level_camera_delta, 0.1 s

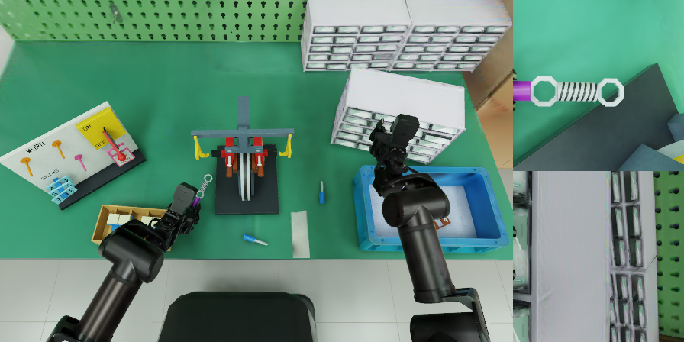R 372 786 514, 25 35 90, 96 -1 -26, 25. L -195 951 331, 20 74 65, 89 14 -44, 16. Camera 990, 0 90 43, 100 0 0

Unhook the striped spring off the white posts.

R499496502501500500501 L465486559470506502484
